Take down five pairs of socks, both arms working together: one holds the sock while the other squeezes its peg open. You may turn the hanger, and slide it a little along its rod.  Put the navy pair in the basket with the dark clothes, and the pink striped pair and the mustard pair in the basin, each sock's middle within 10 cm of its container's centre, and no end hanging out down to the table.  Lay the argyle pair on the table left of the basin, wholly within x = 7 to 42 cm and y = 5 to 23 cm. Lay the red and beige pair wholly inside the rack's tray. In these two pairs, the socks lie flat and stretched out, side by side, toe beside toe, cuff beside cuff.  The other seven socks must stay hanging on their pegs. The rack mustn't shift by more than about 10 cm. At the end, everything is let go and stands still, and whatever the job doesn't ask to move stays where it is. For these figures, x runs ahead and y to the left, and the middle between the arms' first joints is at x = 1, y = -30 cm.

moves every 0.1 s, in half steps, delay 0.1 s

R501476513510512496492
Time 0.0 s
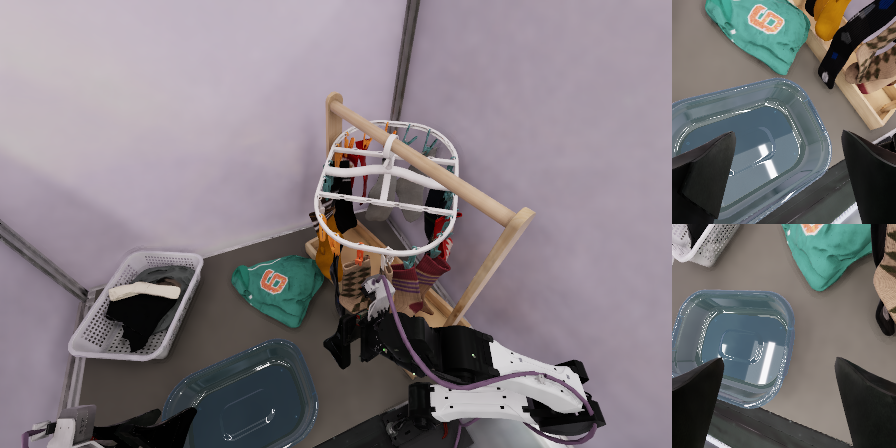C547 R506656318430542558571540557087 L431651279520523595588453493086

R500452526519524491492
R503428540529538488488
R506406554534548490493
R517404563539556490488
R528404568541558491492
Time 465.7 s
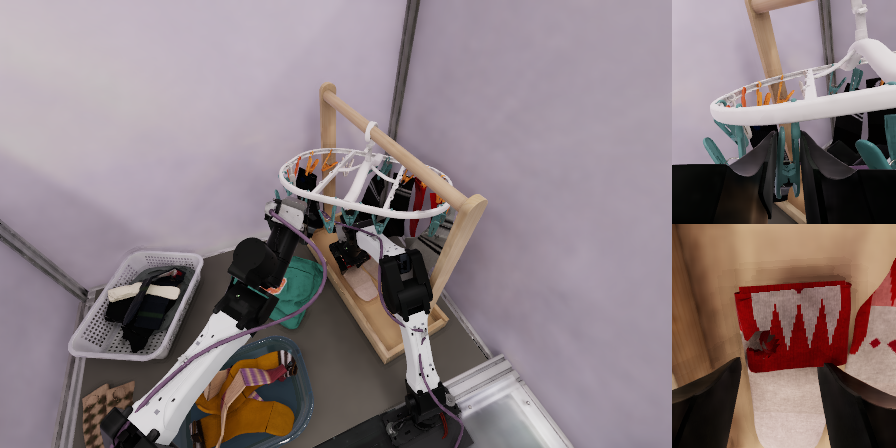C547 R514723404477594526586506551063 L486611373533467588594519472017

R501498503502500496492
R501496507503500497492
R503496508
R505496509
R503494508
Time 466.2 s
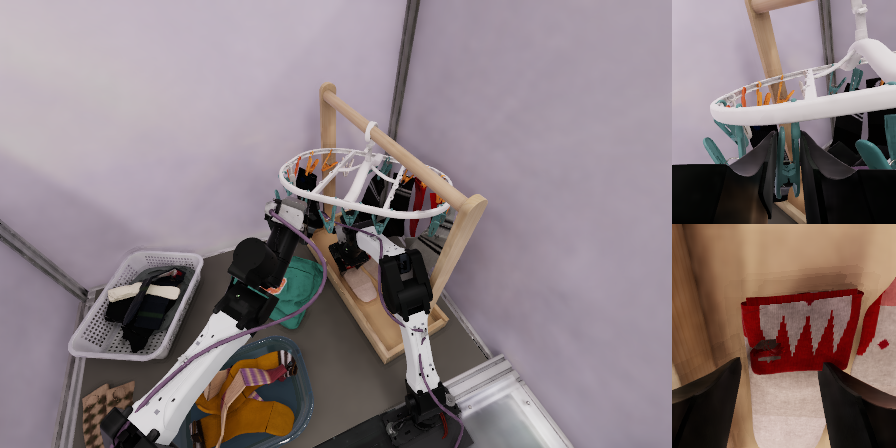C547 R514723403476594525585508552058 L486611373533467588594519472017

R503496508
R505496509
R505496509
R505494509
R503496508
R501496507
R500494506
R500494506
R500494506
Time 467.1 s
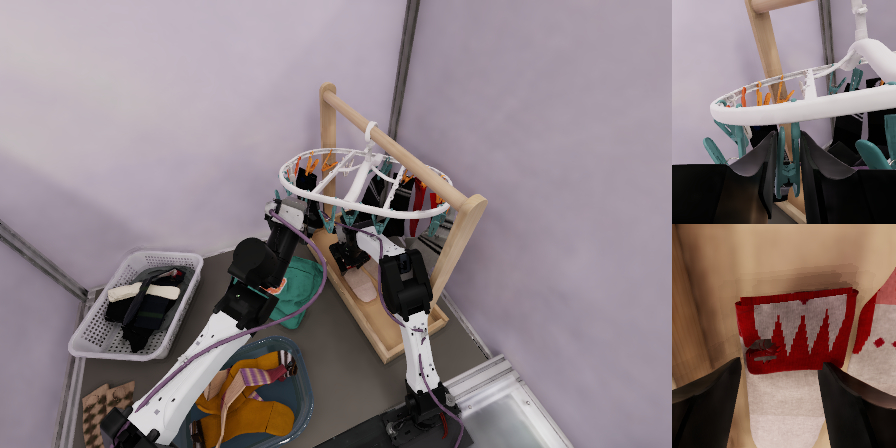C547 R514723403477594526586506551058 L486611373533467588594519472017

R498496504
hold
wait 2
R498490504506500500508
R495478511513500501508
R495468517519500501518
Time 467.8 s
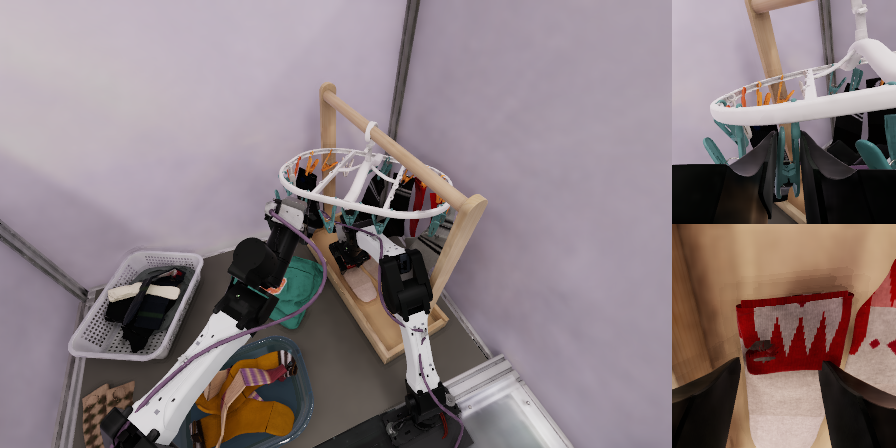C547 R514723404478594527586505552065 L486611373533467588594519472017

R495456522523502503513
R492450525528500505517
R488448528531500509510
R484458539538498514507
R479468550542498520500
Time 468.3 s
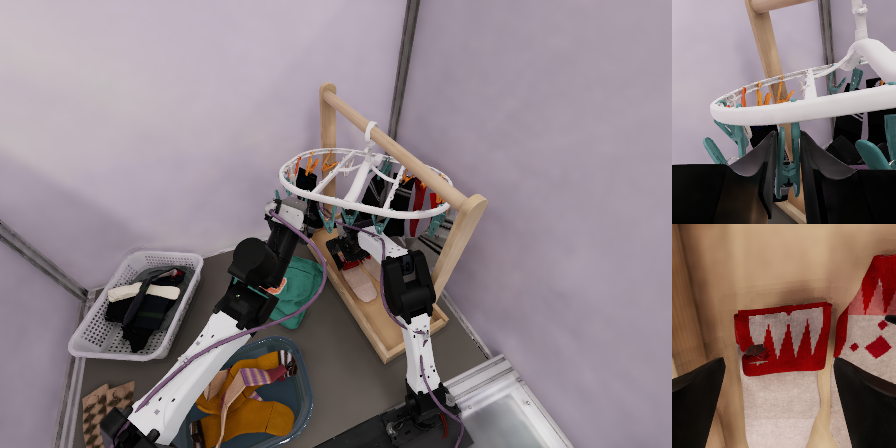C547 R514719408477590537586501551085 L486611373533467588594519472017

R482476542534498516500
R486488533527498513500
R488492523520498510500
R491494511516498509500
R491500505511496509500
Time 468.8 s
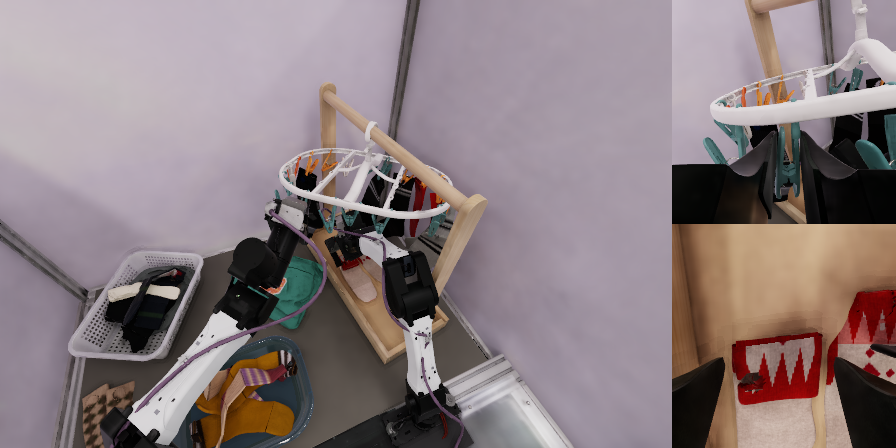C547 R512720413472583549586498552085 L486611373533467588594519472017

R492502503510496508500
R492502503508498508500
R493498501508498508500
R496504500506498507500
R497510497506498507500
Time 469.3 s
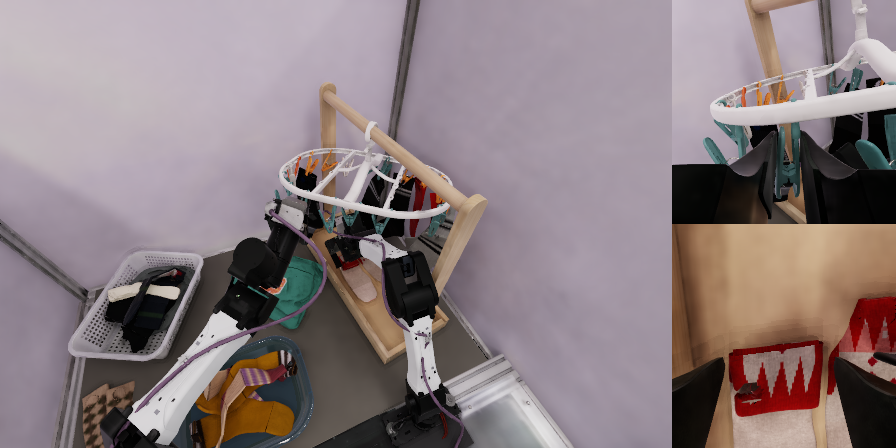C547 R512721414472581551585498552085 L486611373533467588594519472017

R497512497504498506500
R496514498504498506500
R496506500504498506500
R496506498504498506500
R498508495502498505500
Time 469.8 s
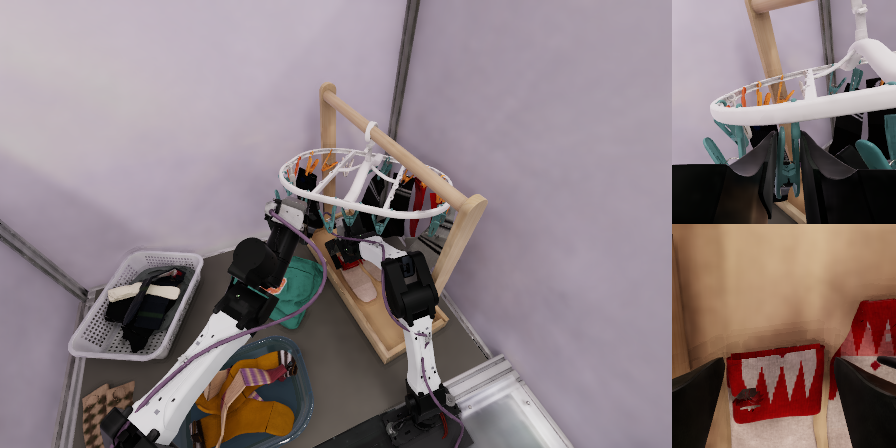C547 R512722415471580552585497552085 L486611373533467588594519472017

R499510493
R498506495
R498504495
R498502495
hold
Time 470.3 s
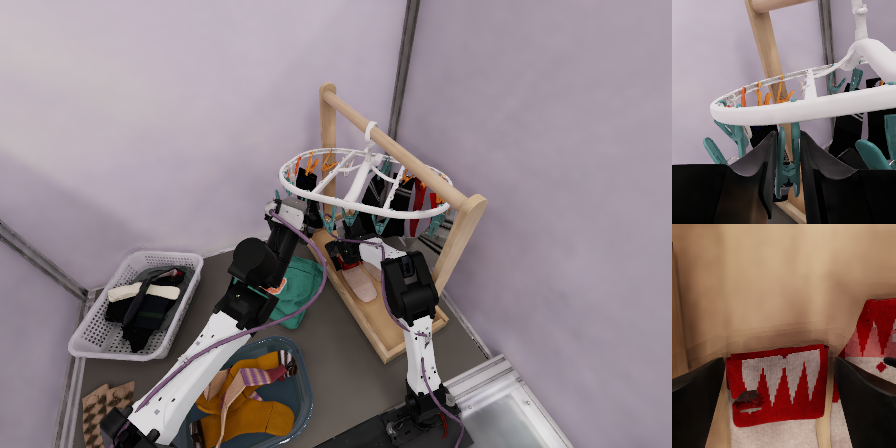C547 R511724414470580552585498552085 L486611373533467588594519472017

R500494500
R501494498
R501494498
R501494498
R501494498
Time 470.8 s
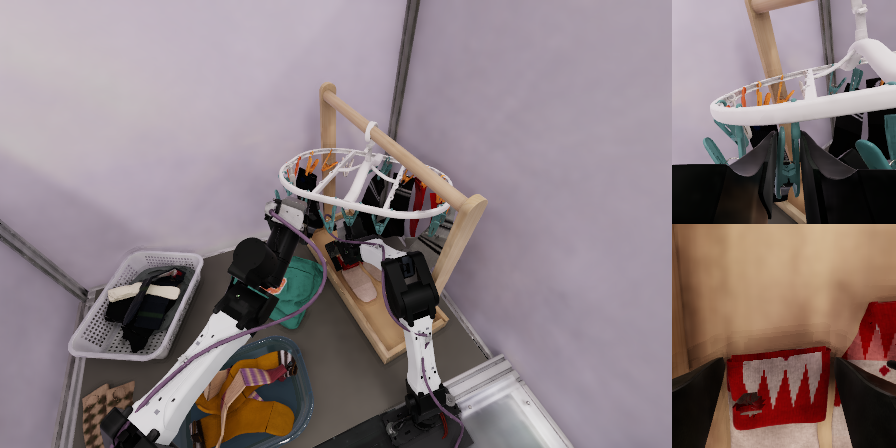C547 R511724414469579552585499553085 L486611373533467588594519472017

R501494498
R501494498
R501496498
hold
hold
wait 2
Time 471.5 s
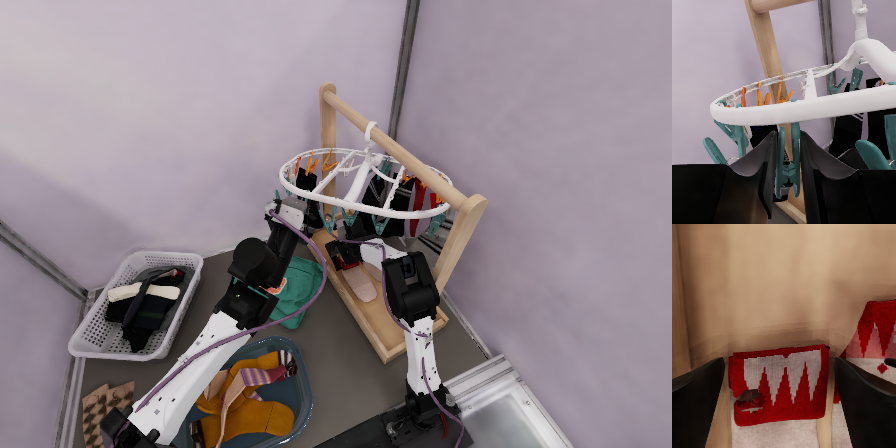C547 R511723414469579552585499553085 L486611373533467588594519472017

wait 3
R501504498499500502500
R500508494498500504500
R500506494498500504495
R499504497500500504495
R497502501500500504492
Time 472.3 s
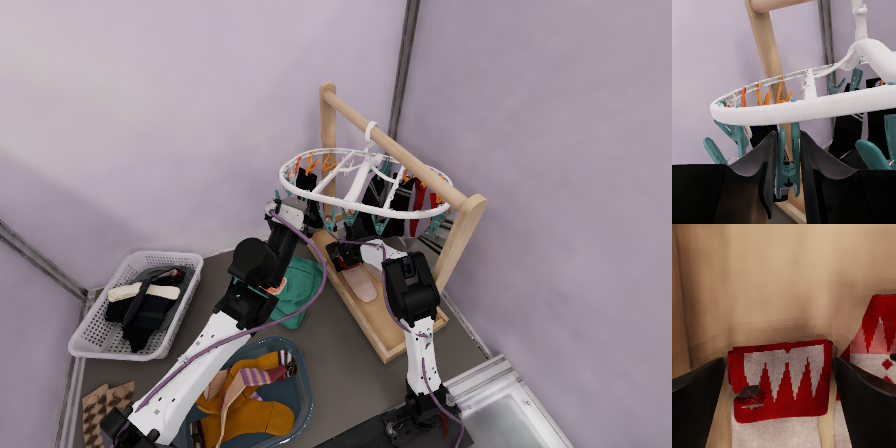C547 R512724413469580551585499553082 L486611373533467588594519472017

R498500504500500504492
R498500504500500504492
R498500504500500504492
R498500504501500503492
R497500503501500503492
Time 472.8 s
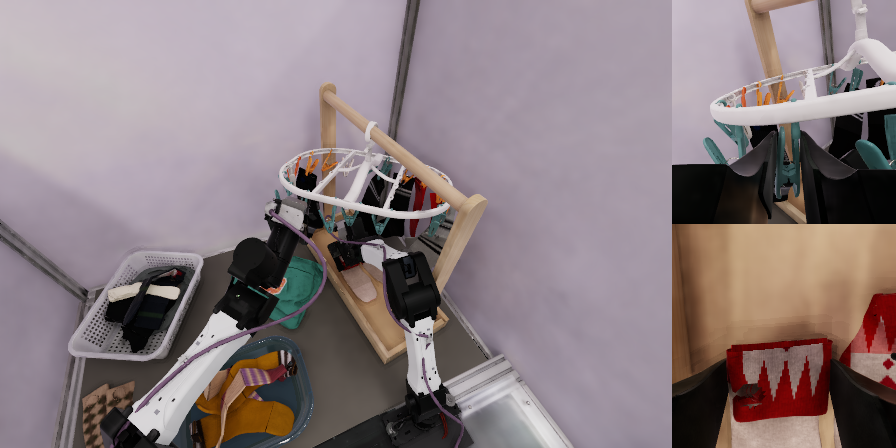C547 R512724413468580551585500553071 L486611373533467588594519472017

R497500503502500501492
R497502503502500501495
R498502504500500500495
R499502502500500500506
hold
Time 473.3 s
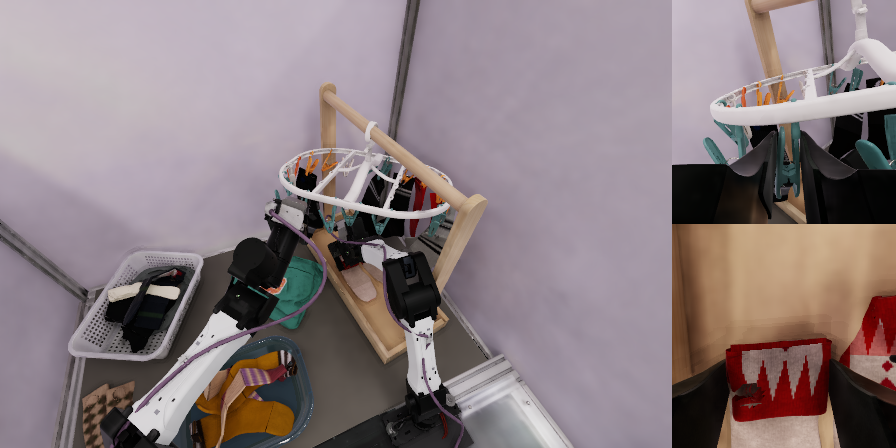C547 R511724413467579552585500553070 L486611373533467588594519472017

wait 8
R498490499494502498500
R499478497490502494500
R498468495485502489500
R498464495481502488500
R505480483471502481500
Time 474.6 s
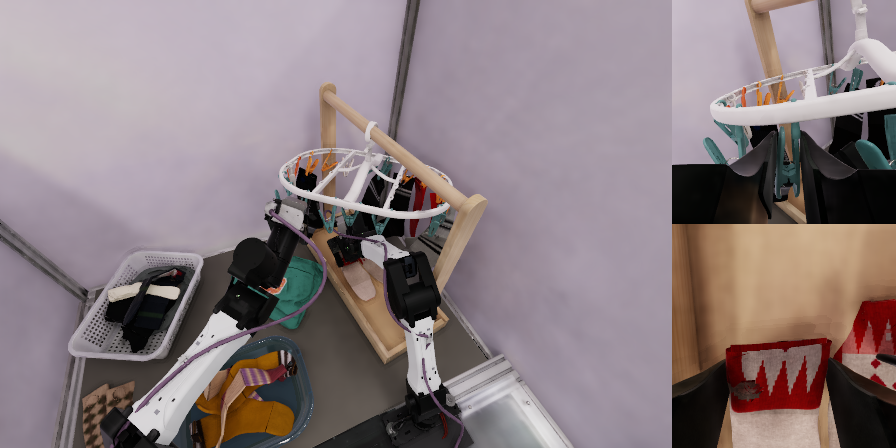C547 R511717415468580551585501553070 L486611373533467588594519472017

R510496470461504475500
R514506460452504469500
R516508450447502467500
R517506442443502465500
R521504435442502463500
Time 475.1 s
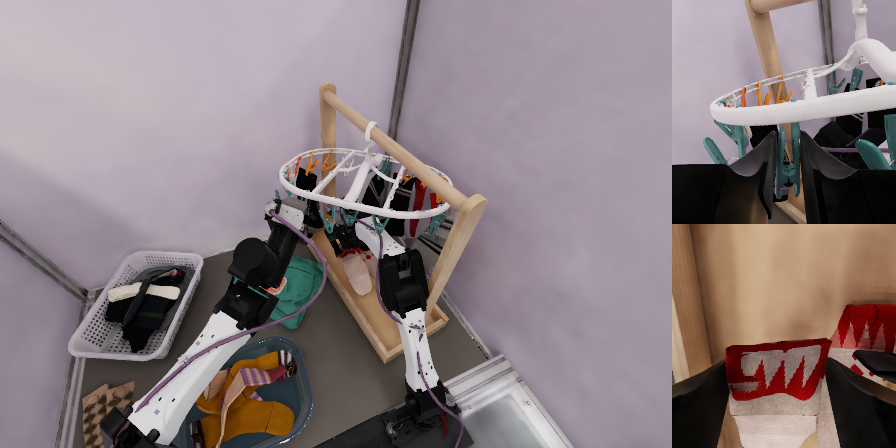C547 R510712417475589539585501552070 L486611373533467588594519472017

R523510434452502469500
R525518430461500475500
R526522426467500480500
R519514449478500484500
R510510470488500486500
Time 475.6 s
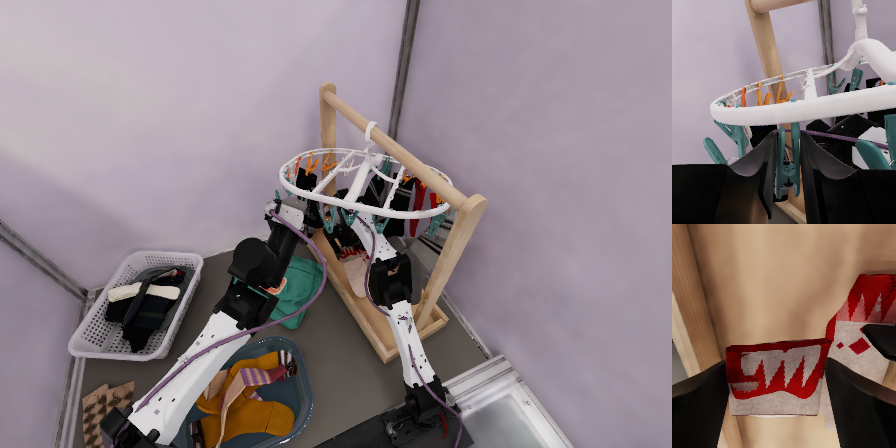C547 R512712412484597521586503551070 L486611373533467588594519472017

R507508477492500488500
R505508483493500491500
R502506490496500494500
R502506496
hold
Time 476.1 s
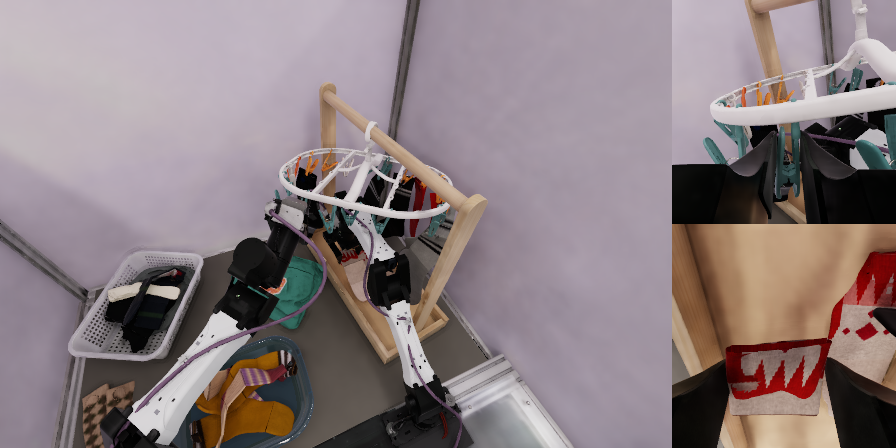C547 R513713409489598517586501552070 L486611373533467588594519472017

hold
hold
hold
R498516506
R495530511
R495544513
